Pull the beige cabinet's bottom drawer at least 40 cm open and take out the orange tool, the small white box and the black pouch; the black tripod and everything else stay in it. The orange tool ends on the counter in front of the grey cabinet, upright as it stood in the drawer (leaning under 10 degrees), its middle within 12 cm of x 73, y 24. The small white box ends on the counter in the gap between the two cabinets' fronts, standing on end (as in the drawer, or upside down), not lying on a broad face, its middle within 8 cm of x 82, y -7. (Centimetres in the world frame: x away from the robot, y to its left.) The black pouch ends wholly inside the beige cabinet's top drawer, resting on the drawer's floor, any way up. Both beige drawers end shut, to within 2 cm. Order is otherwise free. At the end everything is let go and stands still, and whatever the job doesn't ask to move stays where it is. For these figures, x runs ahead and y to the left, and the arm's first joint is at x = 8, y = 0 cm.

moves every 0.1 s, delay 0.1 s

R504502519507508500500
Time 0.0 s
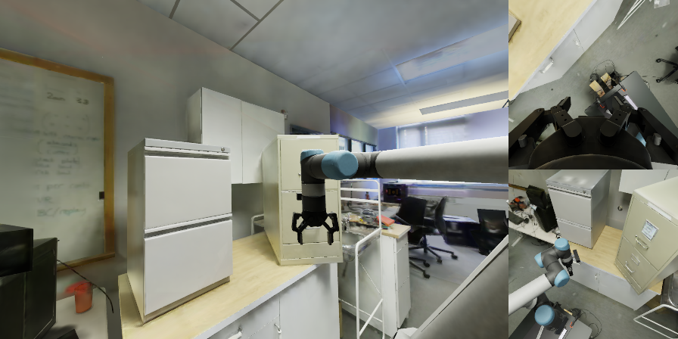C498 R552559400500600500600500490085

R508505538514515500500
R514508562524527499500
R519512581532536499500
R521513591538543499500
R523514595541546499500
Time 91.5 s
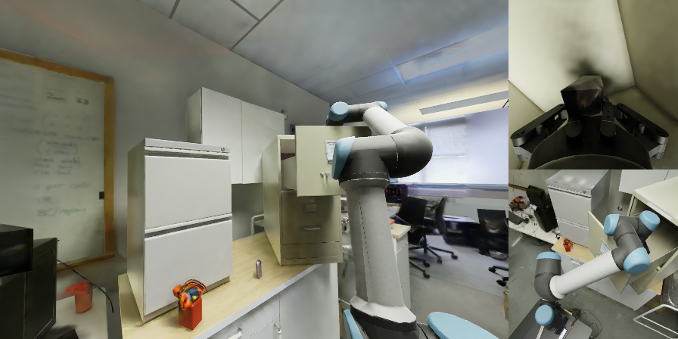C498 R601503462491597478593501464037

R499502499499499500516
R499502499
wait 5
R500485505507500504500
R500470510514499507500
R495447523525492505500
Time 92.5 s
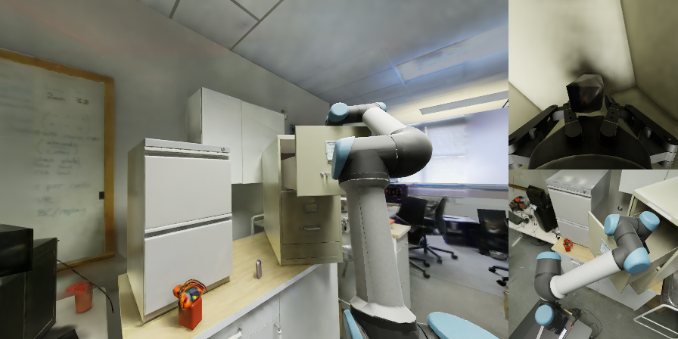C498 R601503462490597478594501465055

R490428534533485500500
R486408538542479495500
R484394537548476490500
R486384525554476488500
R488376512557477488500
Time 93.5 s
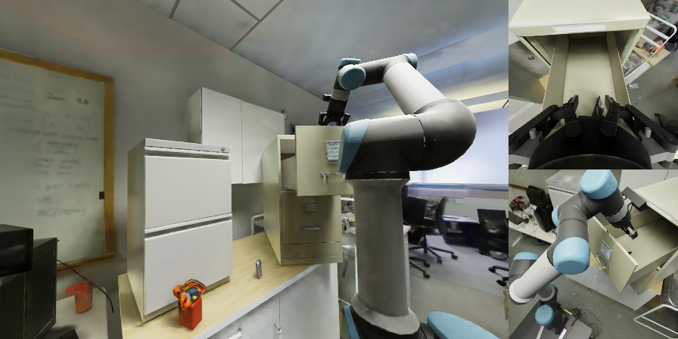C498 R598449467494579561600505504055

R515478400530502501500
R512514419521500499500
R510543439513499497500
R506553467506498496500
R504556488502498496500
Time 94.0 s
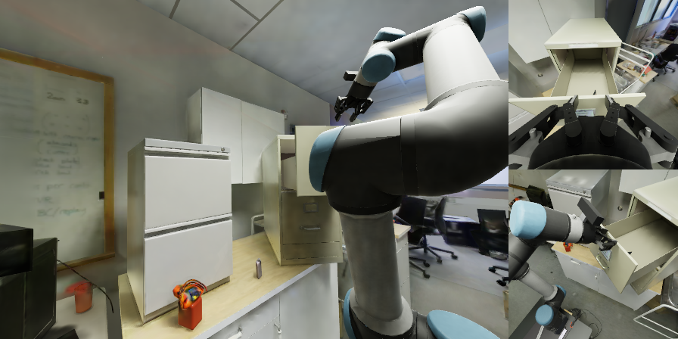C498 R602445441493558581600503506055

R502542504501498497500
R500527513
R499514516
R498506517
R498502517
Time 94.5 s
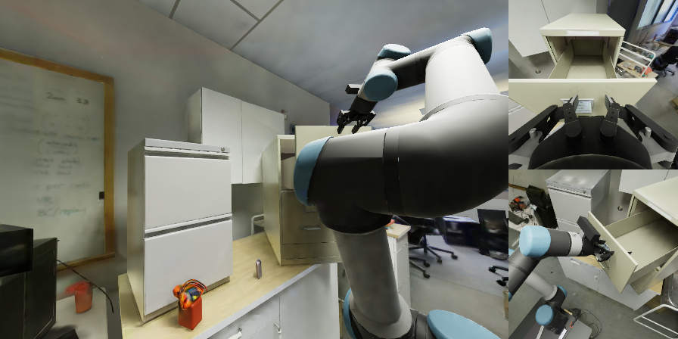C498 R603457441493558581600501508055

R498501517
R499500518
R499500520
R498499527
R497499534
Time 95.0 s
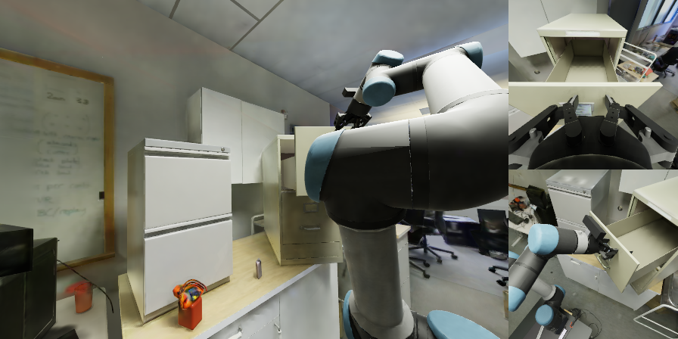C498 R602457446493557582600500508055

R496499550
R495499564
R494499580
R493499591
R492499599
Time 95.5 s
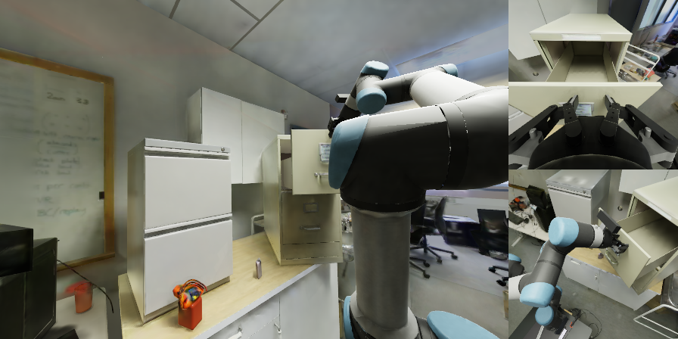C498 R601457461493558581600500508055

R491499603
R491499603
R491499602
R493499588
R494499574
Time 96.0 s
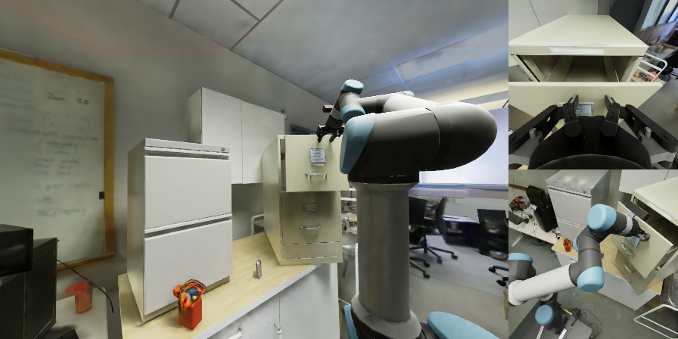C498 R599457491493558581600500508055

R495499558
R496499547
R497499540
R497499536
R498499526
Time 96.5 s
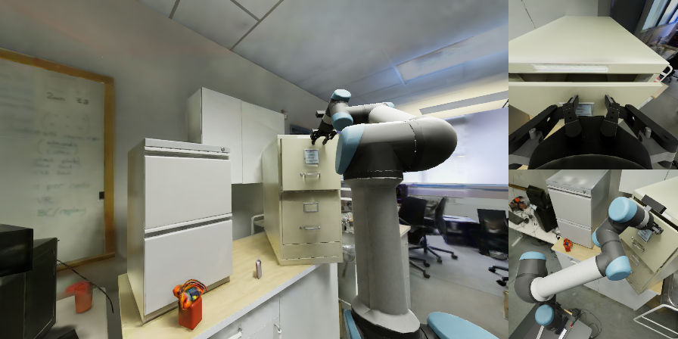C498 R598457509493558582600500508055

R499499518
R499499511
R500500506
R500500503
hold
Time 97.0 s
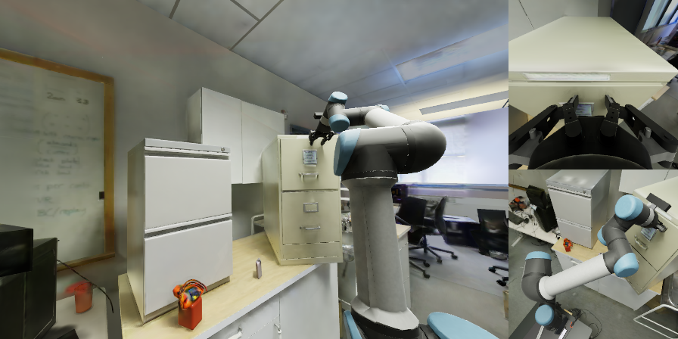C498 R597457514493557582600500508055

hold
hold
R501497489500500500530
R502493476500500500530
R503490461500500500530
R504487450500500500530
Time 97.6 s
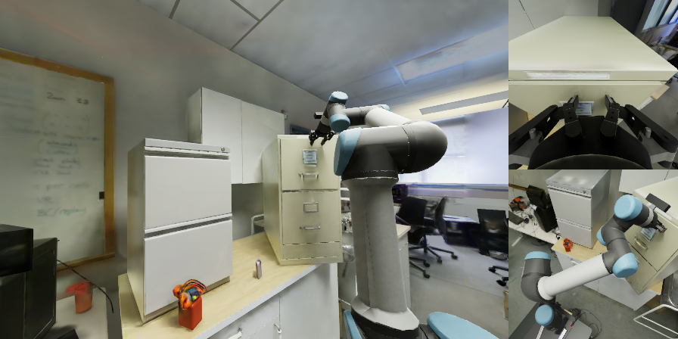C498 R597457512493558581600500508062

R505486447500500500515
R505486446
R504489459
R503492472
R501494483
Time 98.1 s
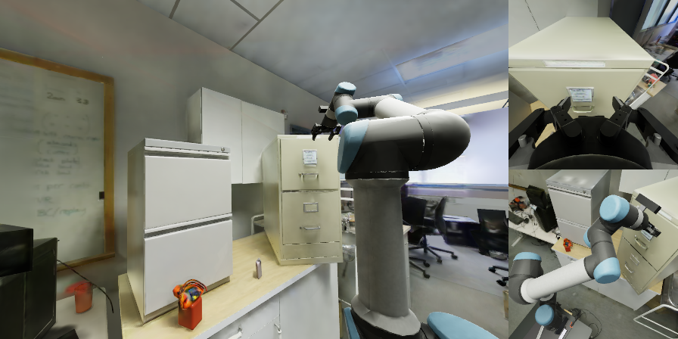C498 R598454498493558581600500508085

R501496491
R500497495
R500498499
hold
R500500503
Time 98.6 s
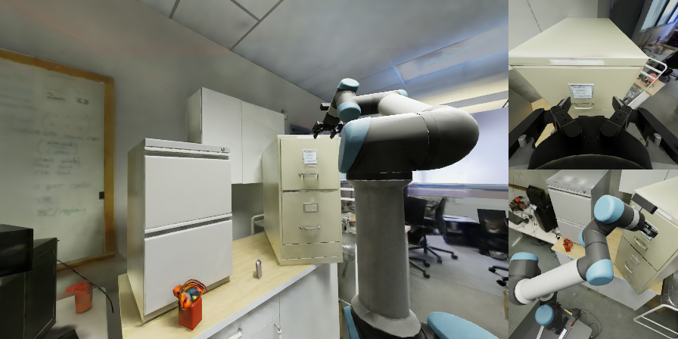C498 R599453494493558581600500508085

R500500503
R500500503
R500500503
hold
hold
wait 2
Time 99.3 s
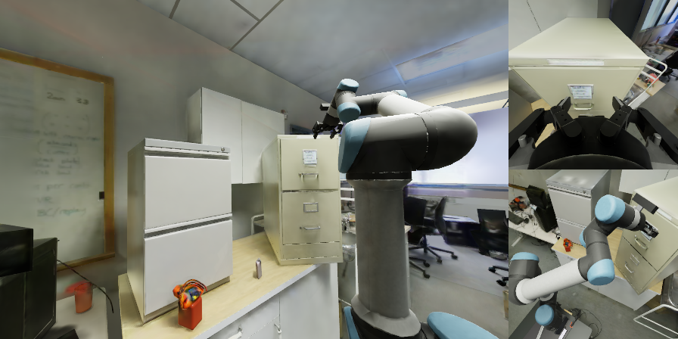C498 R599453495493558581600500508085

hold
hold
hold
hold
hold
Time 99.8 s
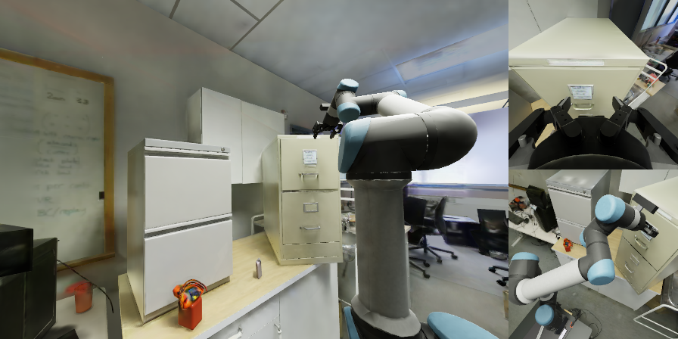C498 R599453495493558581600500508085

hold
hold
hold
hold
hold
